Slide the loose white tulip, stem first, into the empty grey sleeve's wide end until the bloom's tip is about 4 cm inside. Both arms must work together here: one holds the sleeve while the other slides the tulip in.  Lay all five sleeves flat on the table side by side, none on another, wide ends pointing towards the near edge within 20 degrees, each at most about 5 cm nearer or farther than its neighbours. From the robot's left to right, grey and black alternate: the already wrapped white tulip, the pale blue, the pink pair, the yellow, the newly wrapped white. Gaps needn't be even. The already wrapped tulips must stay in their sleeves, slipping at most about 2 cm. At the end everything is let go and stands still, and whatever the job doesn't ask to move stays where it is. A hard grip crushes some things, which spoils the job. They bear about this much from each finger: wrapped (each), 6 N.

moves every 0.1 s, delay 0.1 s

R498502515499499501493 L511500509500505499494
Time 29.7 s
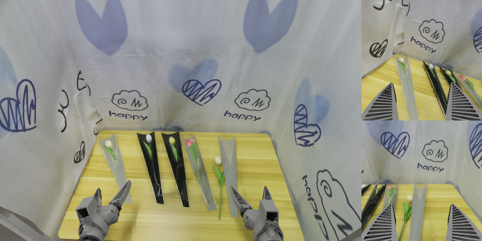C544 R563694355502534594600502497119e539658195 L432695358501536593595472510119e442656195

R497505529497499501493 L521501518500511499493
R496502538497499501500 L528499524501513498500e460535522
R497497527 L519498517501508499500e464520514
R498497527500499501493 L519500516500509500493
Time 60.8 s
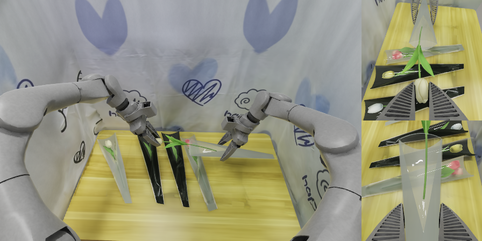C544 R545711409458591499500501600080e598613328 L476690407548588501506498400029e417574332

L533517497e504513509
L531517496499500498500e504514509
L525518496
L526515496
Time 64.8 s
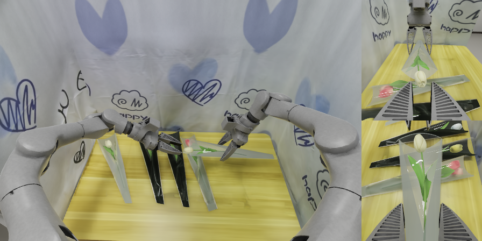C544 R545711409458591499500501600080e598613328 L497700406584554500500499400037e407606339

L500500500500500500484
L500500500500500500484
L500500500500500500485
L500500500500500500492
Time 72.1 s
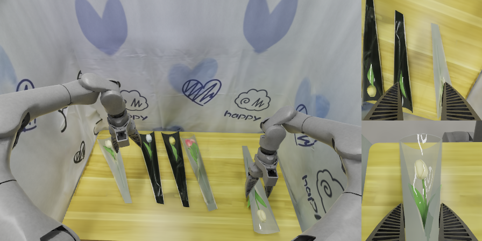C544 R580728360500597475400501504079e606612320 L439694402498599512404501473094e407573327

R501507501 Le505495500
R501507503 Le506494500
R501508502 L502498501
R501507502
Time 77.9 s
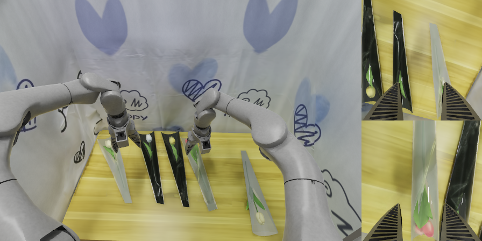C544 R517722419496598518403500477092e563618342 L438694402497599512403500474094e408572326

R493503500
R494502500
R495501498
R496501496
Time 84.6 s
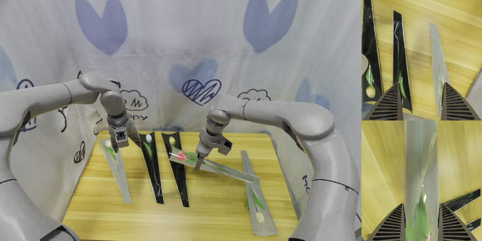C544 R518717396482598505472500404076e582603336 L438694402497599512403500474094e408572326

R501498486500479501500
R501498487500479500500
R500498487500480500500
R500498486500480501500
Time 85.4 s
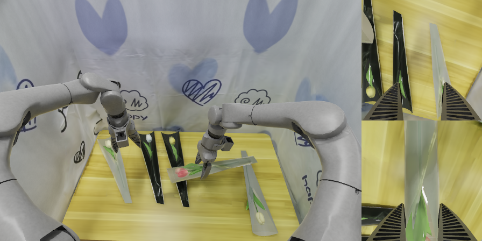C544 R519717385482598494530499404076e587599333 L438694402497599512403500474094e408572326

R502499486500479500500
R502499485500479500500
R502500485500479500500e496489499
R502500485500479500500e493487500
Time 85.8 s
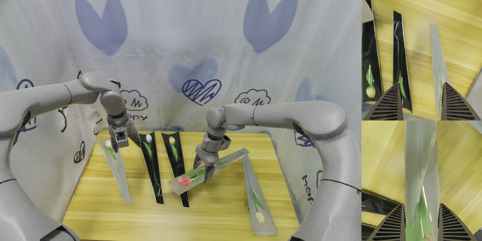C544 R521718379485598488556499417076e587597333 L438694402497599512403500474094e408572326

R501497489501479500500
R501498488501479500500
R503500487500479500500
R504500486500479500500e489488502
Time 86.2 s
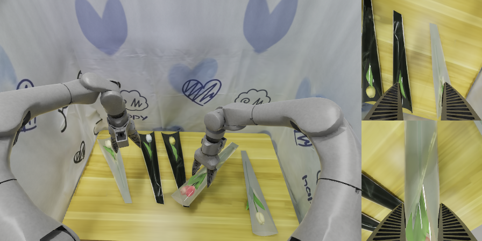C544 R521717374488598485577500437076e584594333 L438694402497599512403500474094e408572326

R504501485500479500500e485485502
R501497488501478500500
R502498488500479499500
R503500487500479499500
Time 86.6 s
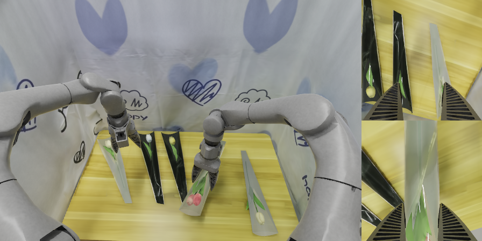C544 R522718369493598482592499461076e580591334 L438694402497599512403500474094e408572326

R501500486500479500500e484489502
R499502486500480501500e481487502
R503503489501481499500
R502507493500487499500
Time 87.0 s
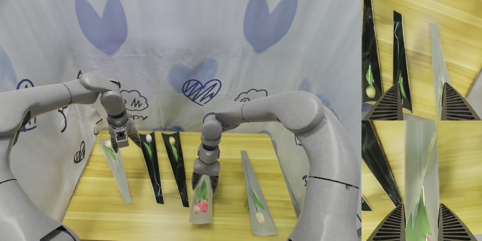C544 R522719364498598482599500488076e576589335 L438694402497599512403500474094e408572326

R501509495499494500500
R499509497500497500500e489498502
R499507498500497500500e488494501
R501505499500497499500
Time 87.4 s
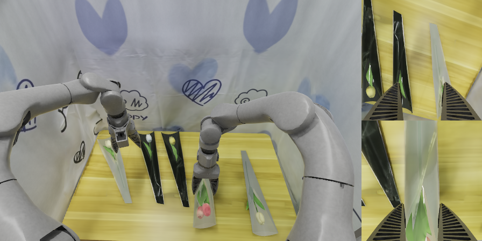C544 R523722362499598481600500494076e573589336 L438694402497599512403500474094e408572326

R500505500501498500500
R502506499500498500500
R503507499500498500500
R503506499e491497501
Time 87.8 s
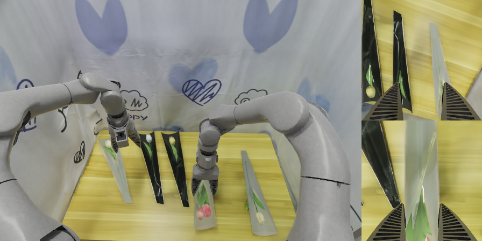C544 R522724362499598481600500496076e571589337 L438694402497599512403500474094e408572326

R501503499e491495500
hold
R498498500
hold
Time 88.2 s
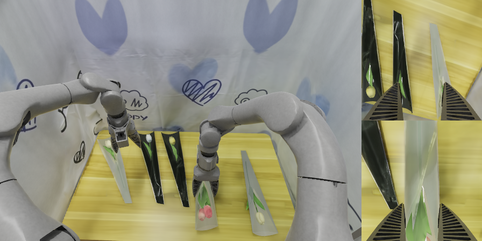C544 R523725362500598481600500497076e569588337 L438694402497599512403500474094e408572326

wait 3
R500507499
R500513499
R501516500
R502514503
R503509503e491501502
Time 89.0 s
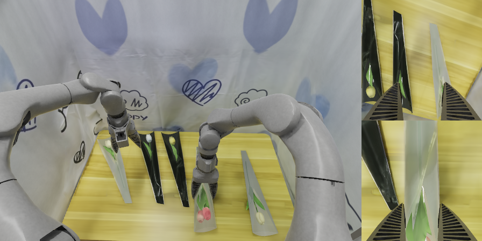C544 R522728361499598480600501497076e569590337 L438694402497599512403500474094e408572326

R503508503e491499501
R502506503
R501506502
R502507501
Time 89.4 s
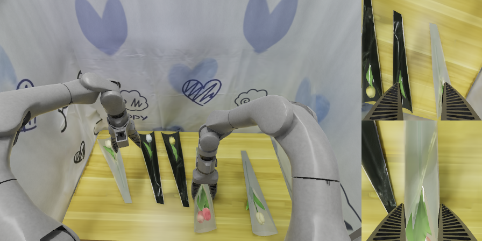C544 R522731361499598481600500497076e567591338 L438694402497599512403500474094e408572326

R503508501
R503508502
R504507503e494501501
R504505504e494499501
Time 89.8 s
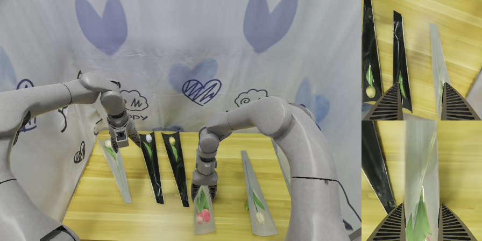C544 R522733361499598480600501497076e566592339 L438694402497599512403500474094e408572326

R503502503
R502500502
R502500502
R502500501
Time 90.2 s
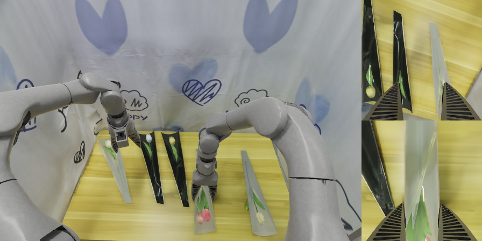C544 R523734362499598481600500497076e565591339 L438694402497599512403500474094e408572326

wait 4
R500501500500500499511
R500501500500500499511
R500500500500500500507
hold
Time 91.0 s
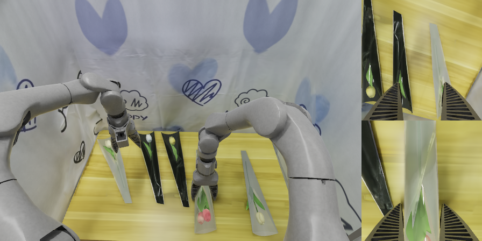C544 R523734361500598481600499497085e565590338 L438694402497599512403500474094e408572326

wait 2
R497482506501499500500
R494463512502499501500
R484460524505498502500
R478468534507497503500
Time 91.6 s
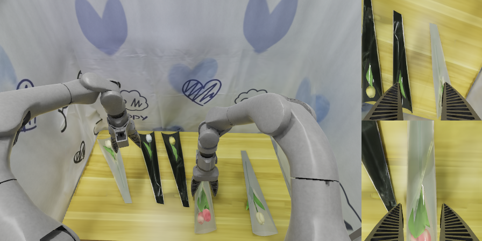C544 R522726365500599483600499498085e565587337 L438694402497599512403500474094e408572326

R477481534507496503500
R478489532507496502500
R479494531507496501500
R486498518504497501500
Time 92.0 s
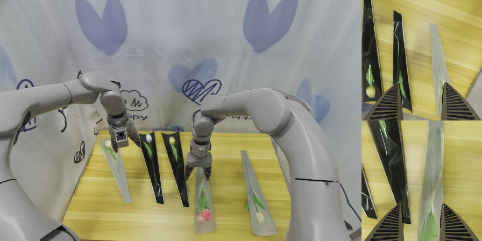C544 R513718381498600494600502502085e561586337 L438694402497599512403500474094e408572326

R487500518504497501506
R482500525506496501506e482503502
R478500530507495502500e478504502
R488501518504496500500
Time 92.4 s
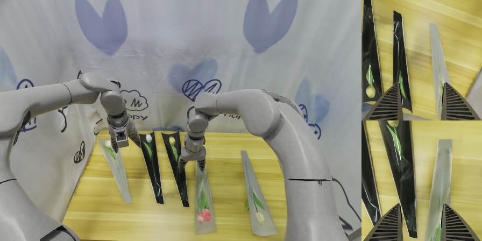C544 R507718391496600502600504506091e557588338 L438694402497599512403500474094e408572326

R488501517504497500500
R485502524506497501500
R480501531508496501500
R484501519505497501500
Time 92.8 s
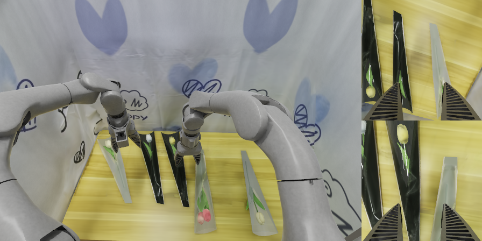C544 R504718399495600509599504509091e553590339 L438694402497599512403500474094e408572326

R484503519505497501500
R481504526507497501500e483509501
R477504528508496501500e481511501
R485503518505497501500
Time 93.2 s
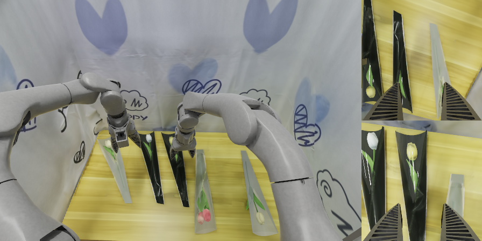C544 R498719409494598517599504513091e549594340 L438694402497599512403500474094e408572326

R488505515504498501500
R489506515504498500500
R489507513504498500500
R491506511503498500500
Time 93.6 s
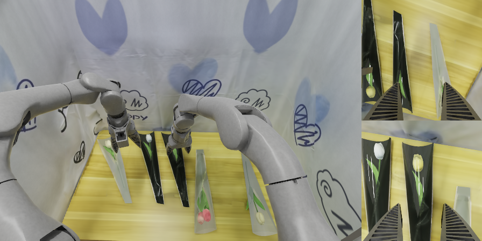C544 R494720416493597523599504516091e545598341 L438694402497599512403500474094e408572326

R493504509503499500500
R495504506e492502499
R496503505502499500500
R493502502
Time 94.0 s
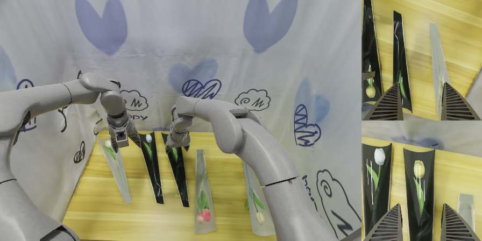C544 R492722420492596527598503517091e543601341 L438694402497599512403500474094e408572326

R494502503
R496502504501499500500
R498504502
R499503502
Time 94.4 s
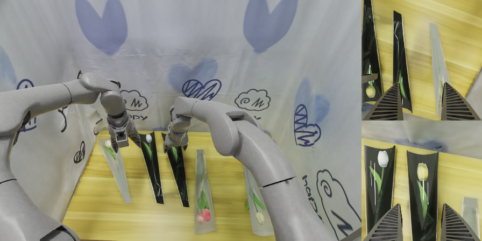C544 R490722422491596528598504518091e542602341 L438694402497599512403500474094e408572326

R500502500
R501502498
R502501499
R502501499
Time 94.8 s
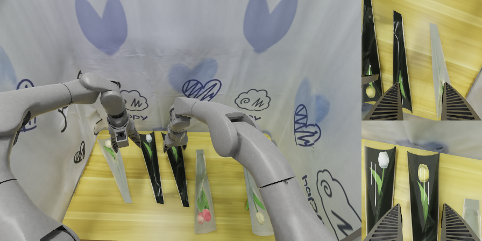C544 R489722423491596528598504518091e542603341 L438694402497599512403500474094e408572326

hold
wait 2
R501510500501500500494
R502517501501501500494
R501515500
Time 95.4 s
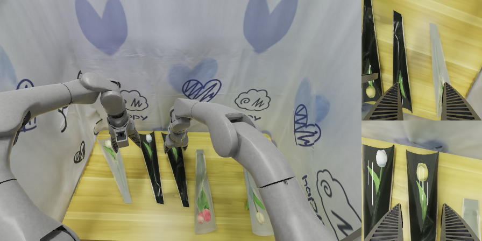C544 R490726422492596528598503518084e541605341 L438694402497599512403500474094e408572326

R500512500
R500511502
R499511501
R498508502
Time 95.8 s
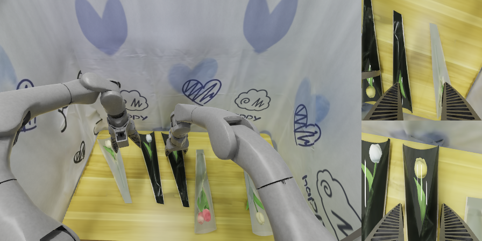C544 R491730422492596528598503518084e541607341 L438694402497599512403500474094e408572326

R498504502
R498503502
R498504503
R498505503
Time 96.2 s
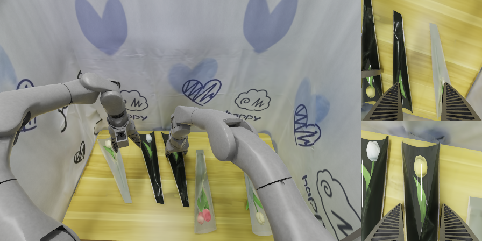C544 R491732422492596528598503518084e541609342 L438694402497599512403500474094e408572326

R499505502
R499505501
R498503502
R498501502
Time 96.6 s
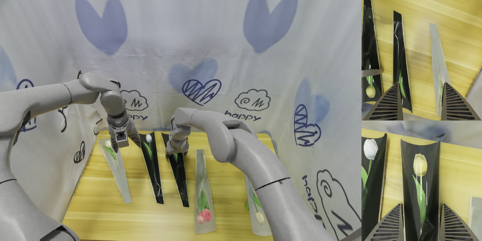C544 R491734422492596528598503518084e541611342 L438694402497599512403500474094e408572326

R499499502
R499499502
R499499502
R499498503
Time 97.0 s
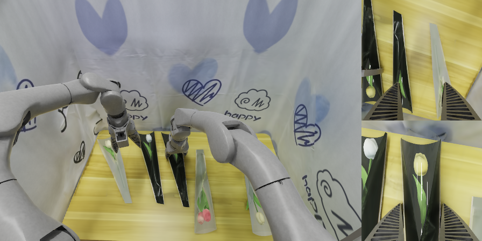C544 R491734422492596528598503518084e541611342 L438694402497599512403500474094e408572326

R499499502
hold
R500499501500501500490
R500499501500501500490
R499500500500500500495
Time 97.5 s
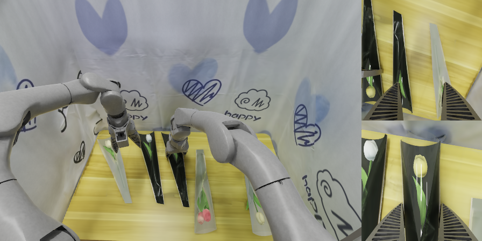C544 R491734423493595529598502517076e541610342 L438694402497599512403500474094e408572326

R498501498
R499501498
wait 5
R501478496
R502456491
R505450493501505501500
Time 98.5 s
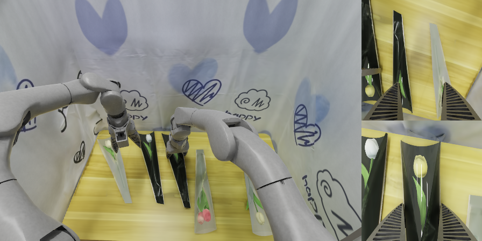C544 R491728419493596527598502518076e542604341 L438694402497599512403500474094e408572326

R508457493501508500500
R513472490501513500500
R514483487501516500500
R517491485501518500500
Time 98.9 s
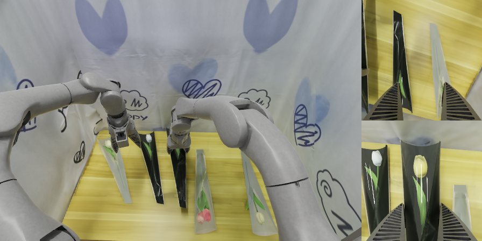C544 R496717414497596528600503500076e544589338 L438694402497599512403500474094e408572326

R516494485501519500500e513485496
R517496485501520499500e515491499
R518498485501521500500
R518498485501520500500
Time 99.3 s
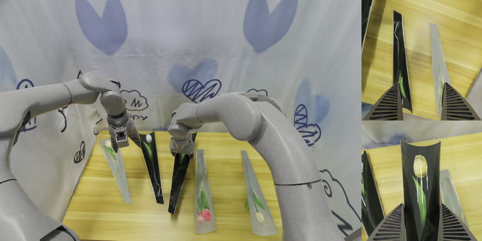C544 R503717407506596528596502472076e547583336 L438694402497599512403500474094e408572326

R516497486501519500500
R515497486501520500500e508497500
R515497486501520500500e509500501
R517499485500520501500
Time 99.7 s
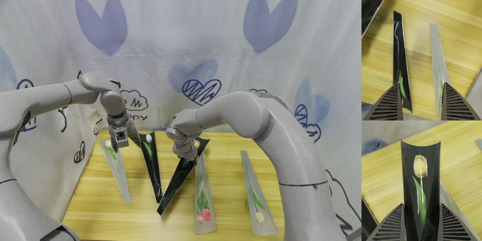C544 R509716400514595527585503447076e548581335 L438694402497599512403500474094e408572326

R516500485500520500500
R515498486500520500500
R514498486500519500500
R514498487500519500500
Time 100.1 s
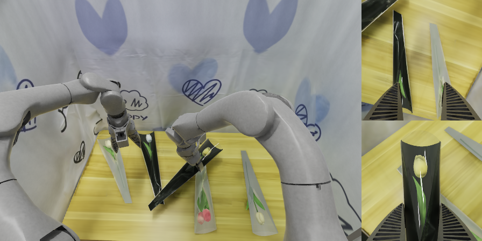C544 R516717393520596521566502425076e549581335 L438694402497599512403500474094e408572326

R513498487501520500500
R513499487501520500500
R513500487500520500500e505509504
R512500488500519500500e507510505
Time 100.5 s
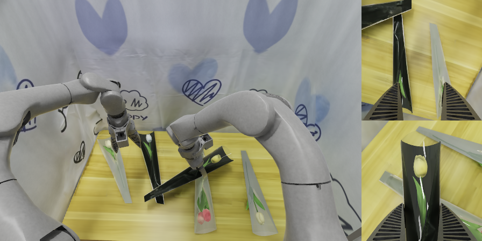C544 R521716387526595515543503410076e549582336 L438694402497599512403500474094e408572326

R513501487500520501500
R512500489500520501500
R512499490500520500500
R511500491500520500500
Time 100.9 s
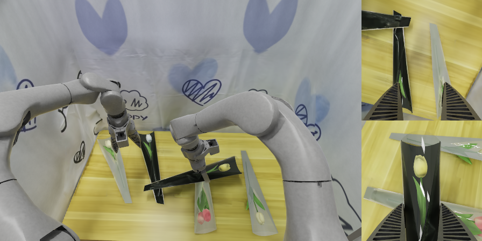C544 R527716382529595507516502401076e551585337 L438694402497599512403500474094e408572326

R511500490500520500500
R511500491501520501500
R510500491501520501500
R511500491500520500500
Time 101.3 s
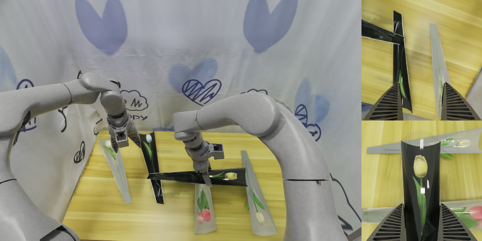C544 R532717377530595499488503401076e553588339 L438694402497599512403500474094e408572326

R511500491500520500500
R510500492500520501500
R510500493500520501500e501498499
R510500493500520500500e498494498
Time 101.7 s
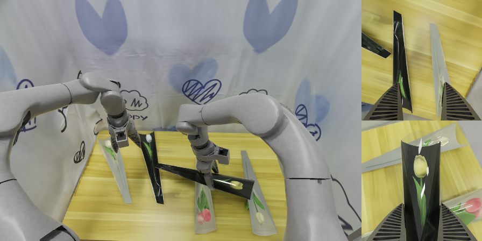C544 R536717371528595489459501409076e555591339 L438694402497599512403500474094e408572326

R509498499502519500500
R509498498502519500500
R512499497501520500500
R512500496500520500500e499492497
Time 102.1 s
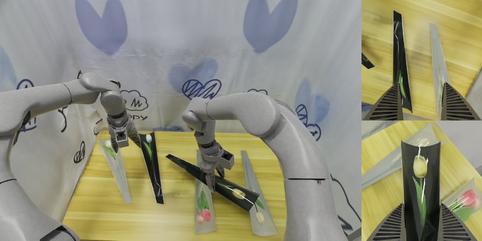C544 R539717369524596483436503423076e556590339 L438694402497599512403500474094e408572326

R512500496500520500500e496489497
R506498502502519500500
R507498501502519500500
R509498500501519500500
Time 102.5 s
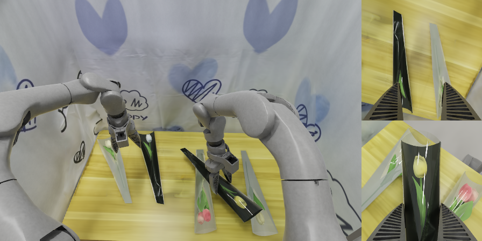C544 R544718366518595476417502445076e557587338 L438694402497599512403500474094e408572326

R509498499501519500500
R509499499501519499500
R509499501501519499500
R508499502502519500500e520499498
